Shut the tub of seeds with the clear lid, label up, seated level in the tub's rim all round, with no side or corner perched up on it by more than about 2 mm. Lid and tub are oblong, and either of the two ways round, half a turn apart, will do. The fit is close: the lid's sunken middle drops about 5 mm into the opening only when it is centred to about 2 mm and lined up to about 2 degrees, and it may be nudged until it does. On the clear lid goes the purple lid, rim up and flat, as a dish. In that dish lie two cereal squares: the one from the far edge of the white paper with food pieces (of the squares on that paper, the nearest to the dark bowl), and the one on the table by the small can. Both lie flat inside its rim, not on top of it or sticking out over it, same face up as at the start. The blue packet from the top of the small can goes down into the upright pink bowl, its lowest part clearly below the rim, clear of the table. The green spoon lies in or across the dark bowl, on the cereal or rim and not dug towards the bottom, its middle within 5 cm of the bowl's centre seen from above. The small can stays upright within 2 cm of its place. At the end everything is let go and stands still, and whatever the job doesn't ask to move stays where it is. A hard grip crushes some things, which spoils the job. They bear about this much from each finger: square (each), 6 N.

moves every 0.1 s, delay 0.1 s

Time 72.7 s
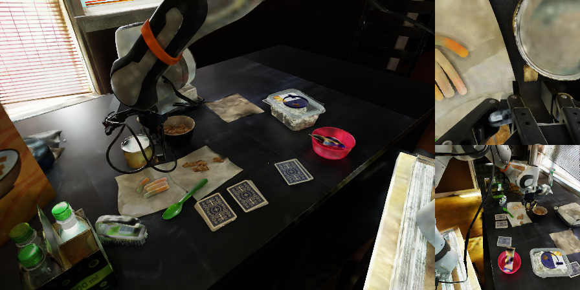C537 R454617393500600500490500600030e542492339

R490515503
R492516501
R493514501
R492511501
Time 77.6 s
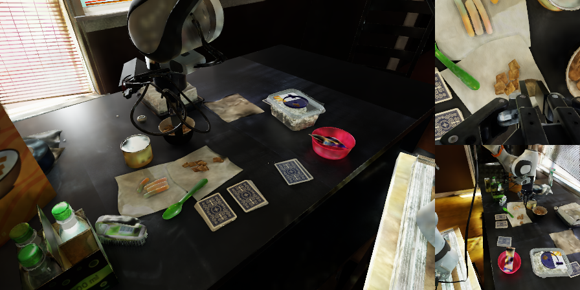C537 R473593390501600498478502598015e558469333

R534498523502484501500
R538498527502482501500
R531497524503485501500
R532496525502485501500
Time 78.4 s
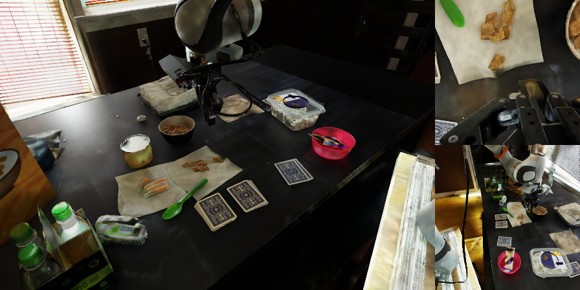C537 R493594402501600498455502589015e567463338

R533495526502484501500
R537495529502482501500
R530495525503485501500
R531495526503485501500
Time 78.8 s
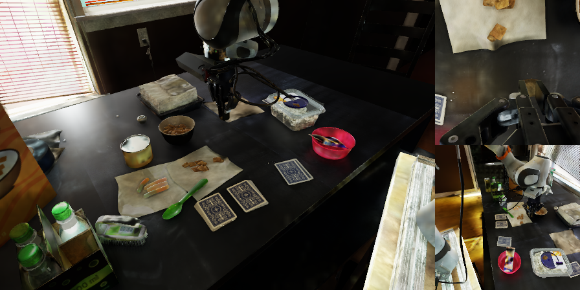C537 R503594408500600497445503583015e571461340

R532495526503484500500
R536496529503482500500
R529496525503485500500
R531495527503485501500
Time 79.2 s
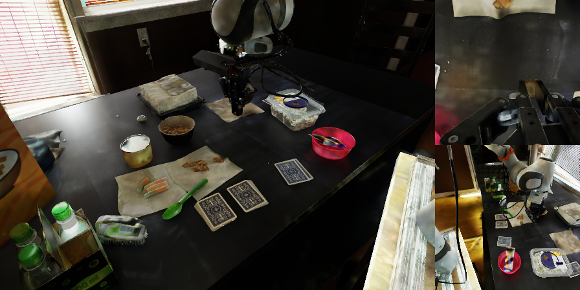C537 R513595414501600497435502576015e575459343

R533495528503484501500
R537495531503482501500
R530495526503485500500
R531495527503484500500
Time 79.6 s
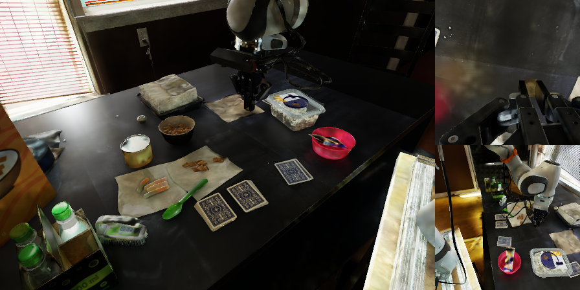C537 R523595421500600497426502568015e578459345

R532495528503483500500
R536496531503482500500
R530496527503485500500
R532495528503485500500
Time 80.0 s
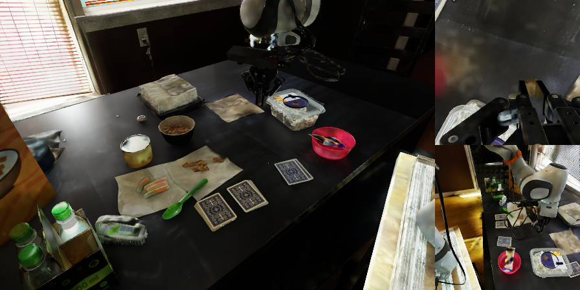C537 R533595427500600497418502558015e581458347

R533495529503484500500
R537495532503482500500
R530495527503485500500
R532496528503485500500
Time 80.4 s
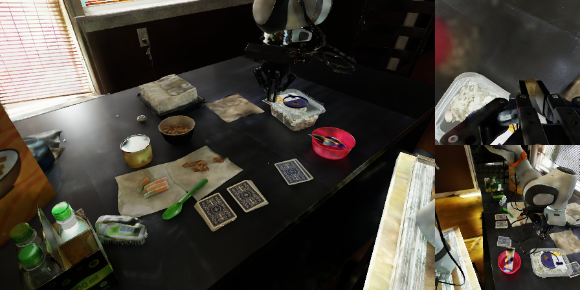C537 R543595433500600497412501547015e584458350

R532496529503484500500
R534496531503483500500
R528496527503486500500
R525496526503487500500
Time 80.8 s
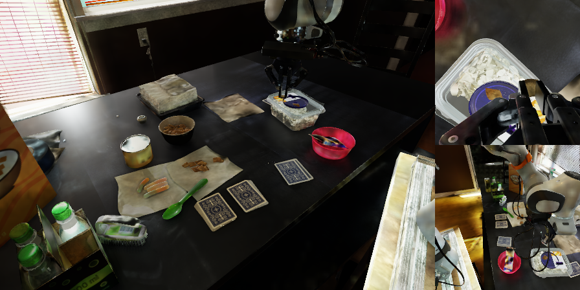C537 R553595439500600497407501537015e587458352

R521496525503488500500
R518496524503488500500
R516496524503490500500
R513496523503491500500
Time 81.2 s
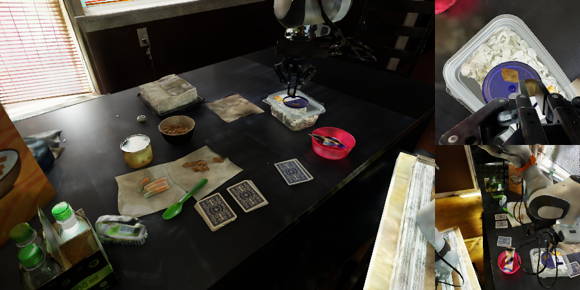C537 R559595442500600498404501529015e588458353

R507496520503493500500
R505497519503493500500
R504497518503494500500
R505497519502494500500
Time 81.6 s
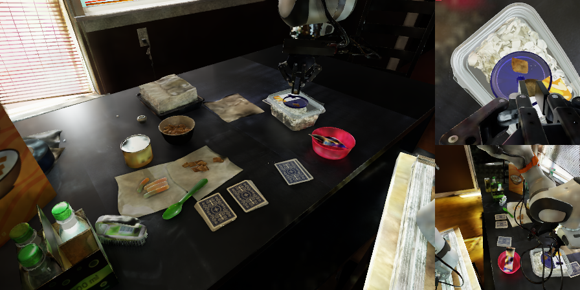C537 R562595444500600498403500525015e589458354

R506497520502494500500
R507497520502494500500
R505498519502494499500
R502499517502495499500
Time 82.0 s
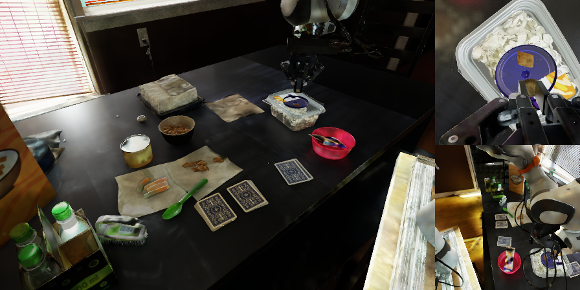C537 R564594446500600498402500522015e590458354

R499499515502496499500
R499499514502497499500
R499499514502497499500
R499499514502497499500
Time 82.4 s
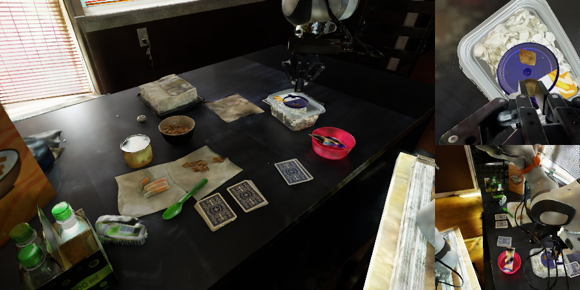C537 R564594446499600499402500521015e590458355

R499500513501497499500
R500501510
R501502506
R501502502
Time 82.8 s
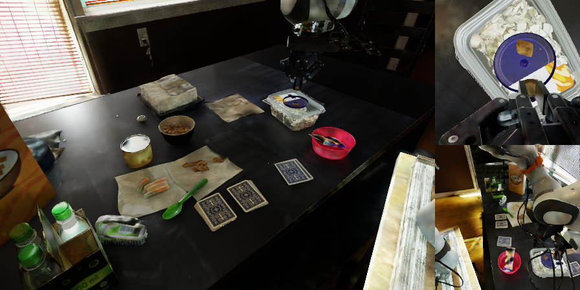C537 R564594449500600500402500519015e590459356

hold
R500499498
R500498498
R500498498
